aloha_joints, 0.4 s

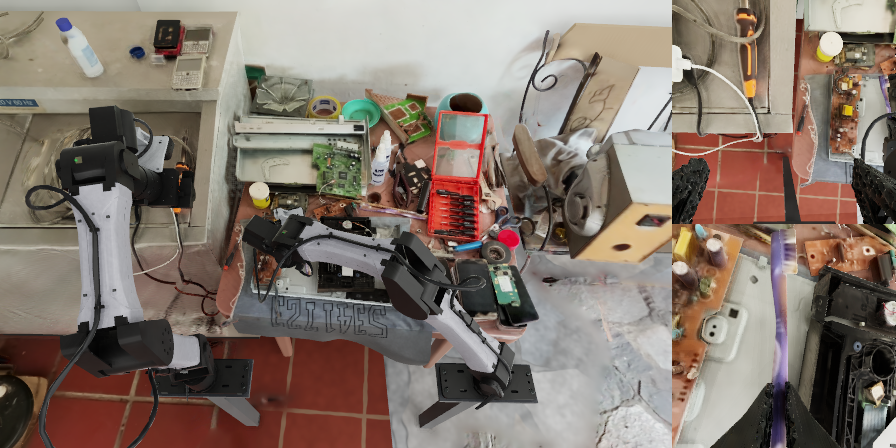R joints 64 137 117 -60 32 46, 299 100 66, 53 -10 -84, 18 -96 23, 10. L joints 12 77 98 -85 7 10, 273 350 313, 45 -1 -89, 1 -100 2, 94. Camera -192 24 964, 53 0 -85, 2 -100 1
[0.208, 1.342, 1.718, -1.482, 0.116, 0.169, 1.00, 1.114, 2.389, 2.039, -1.046, 0.553, 0.811, 0.11]

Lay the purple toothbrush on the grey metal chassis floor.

[0.208, 1.342, 1.718, -1.482, 0.116, 0.169, 1.00, 1.104, 2.379, 1.956, -0.992, 0.543, 0.784, 0.03]
